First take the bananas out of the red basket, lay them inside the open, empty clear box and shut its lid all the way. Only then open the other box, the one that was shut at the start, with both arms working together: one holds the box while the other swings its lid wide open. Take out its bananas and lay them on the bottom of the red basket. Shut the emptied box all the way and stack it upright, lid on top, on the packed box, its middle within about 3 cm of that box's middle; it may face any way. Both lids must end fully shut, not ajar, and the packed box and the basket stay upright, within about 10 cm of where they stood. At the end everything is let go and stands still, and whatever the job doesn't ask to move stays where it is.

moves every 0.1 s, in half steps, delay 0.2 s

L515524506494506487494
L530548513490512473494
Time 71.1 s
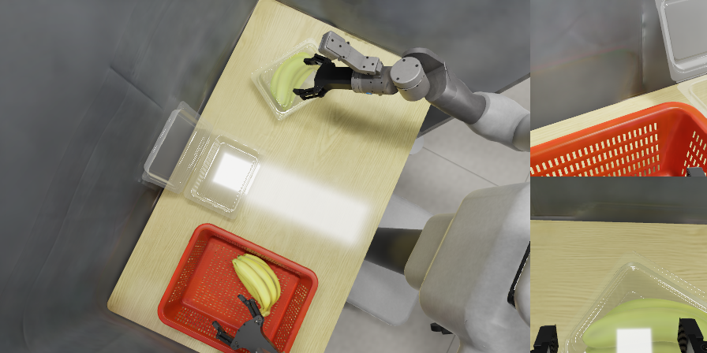C584 R523722332424559526534502594073e646711296 L480722201431527567570501572073e603694133

L537556517488516470491
L537556517486516469494
L520534509492508482500
L516528509492508486493
L520534509492508482494
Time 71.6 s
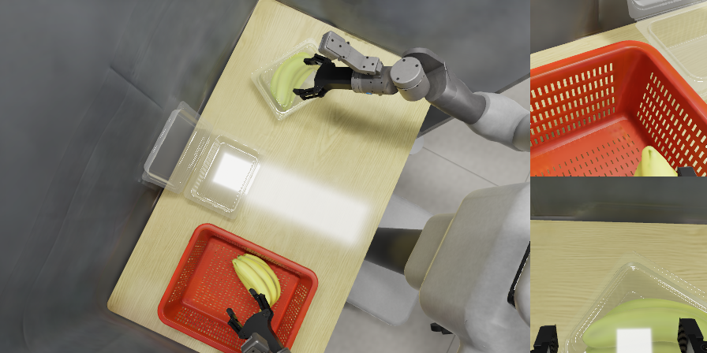C584 R523722332424559526534502594073e646711296 L488734204446547570576491564062e597692128

L520534509492508482500
L510520506494506490500
L509516505496504491494
L510518506496504491494
L510518506496504491500
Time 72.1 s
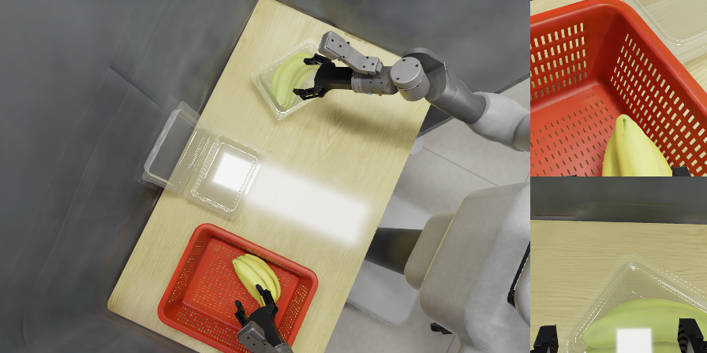C584 R523722332424559526534502594073e646711296 L492740206456557570578485561056e593692126

L508516502496504491500
L508514502498504492500
L505512503497504494500
L507514504497504494500
L505510503497502494500
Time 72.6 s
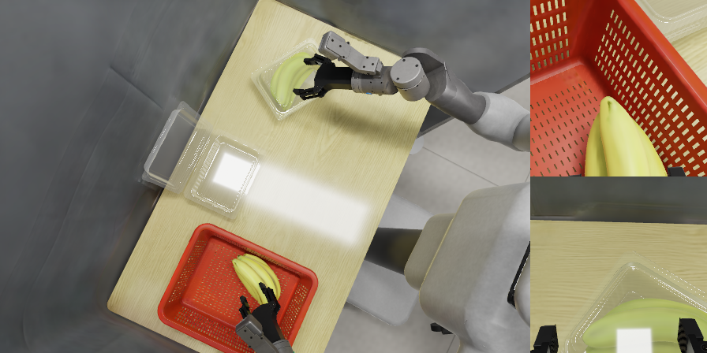C584 R523722332424559526534502594073e646711296 L494744207463562569578481559051e589692125

L503506502
hold
hold
hold
L498518499497502498500
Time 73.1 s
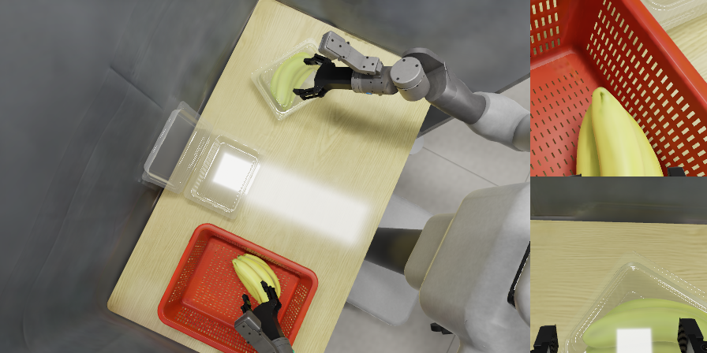C584 R523722332424559526534502594073e646711296 L495746207466564569578479558051e586693125

L500534500495502497500
L498544499491502495500
L499544502492502493500
Re508492518 L497534501
Re510490522 L498526499
L498518499
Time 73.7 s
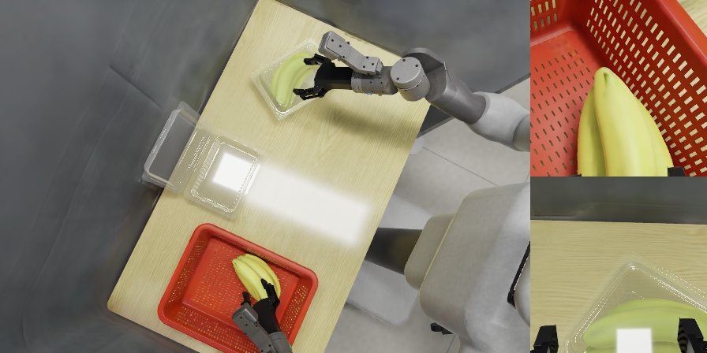C584 R523722332423559526534502594073e646711297 L495754208470569566579479558051e583694125

L498512499
L500506500500500500460
L500504500500500500460
L498502499499498502460
L498502499499498502474
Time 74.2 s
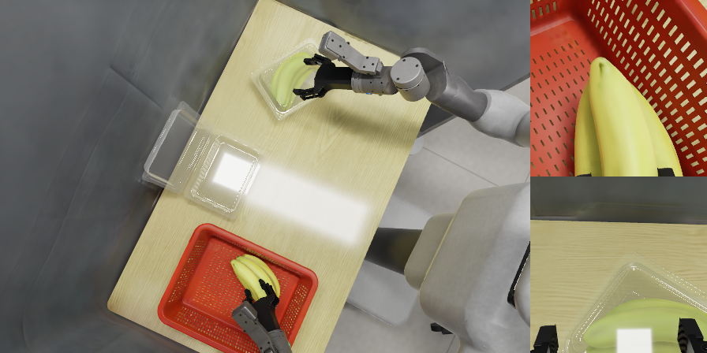C584 R523722332424559526534502594073e647710299 L495757208471569566579479558026e582694125

L500500500500500500475
L503500499500500500474
hold
hold
L498470499507498504490
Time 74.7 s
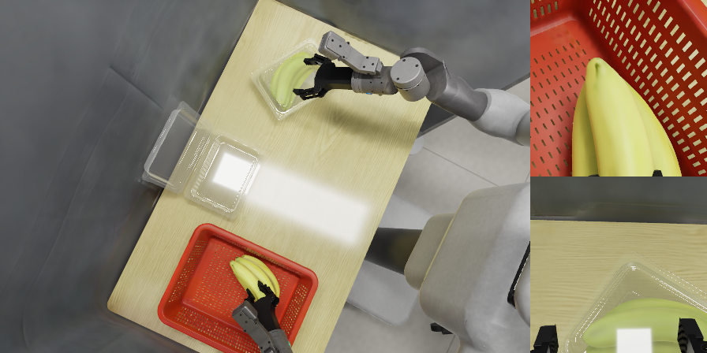C584 R523722332424559526534502594073e647709299 L495757208470569565579479558026e583694125

L497438501513498510490
Re509490521 L499430502515498511490
Re509488524 L500432500513496510490
L500428500513496510490
L500430500513496510490
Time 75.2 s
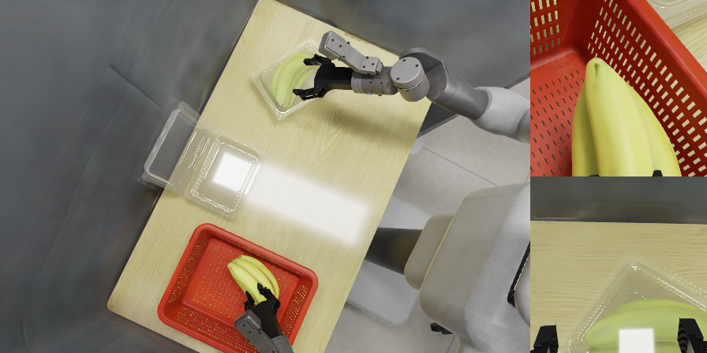C584 R523722332424559526534502594073e647709300 L495745208464561570579479558026e589692125

R477496496489504503500 L499430502515496511490
R454492492478508506500e446514497 L498428503515496511490
R451488492477508508500e444512500 L498438503511496509490
R446488494475510507493 L492448526508500509490
R436488491470512508493 L486452548508502507490
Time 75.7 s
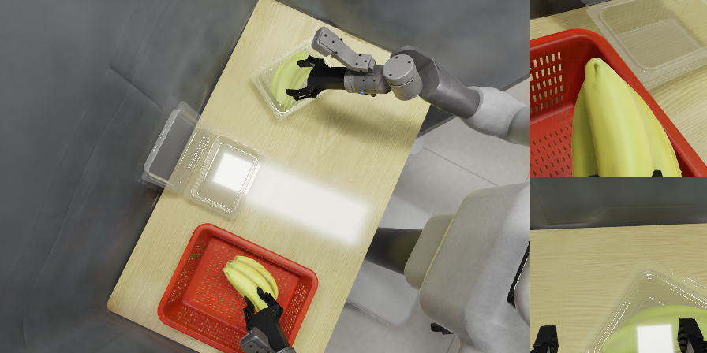C584 R517721331423560523537512592073e642710300 L495730208458550575579479558026e595691126

R453486493480508507495e450504499 L489466540506502506490
R463488497484506504495e467498513 L487482546502504504490
R460494498482508503500 L484496560498506499490
R451490492478510506500 L479492576498508499490
R451490492478510506500e453496501 L478492578499508502490
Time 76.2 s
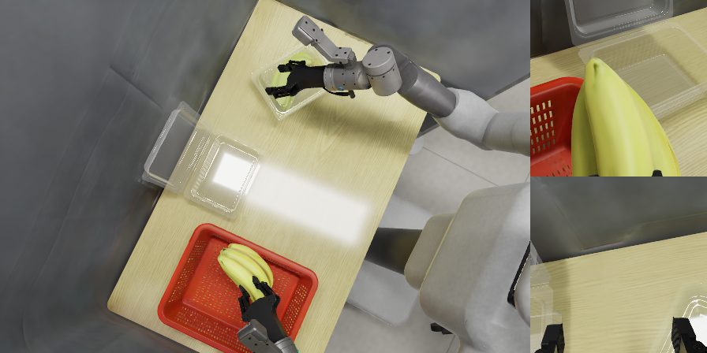C584 R505719329422560517542531585064e627713297 L492723218457546578580479557026e590695129

R451492492476510505500e461492512 L481494577499510502490
R455496494480510502500 L480496574499510502490
R454496492478510501493 L478496573499512502490
R451496488476512502493 L477496575496514502490
R456496493478512501495e465488517 L480496567496514502490
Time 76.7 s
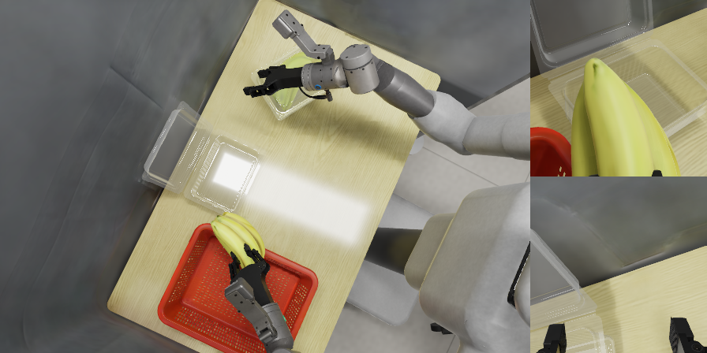C584 R493718327420559512547548574062e615712295 L487722236463548580584480551026e573703135

R457498491479512500500e468484528 L480494567498518503490
R457504494482514494500 L479498571496520502490
R460502489481512496500 L478498561496518502490
R458502485480512495500e461482512 L480496562495522504490e419484527
R458506489476516493500e460476521 L478498566495526504490
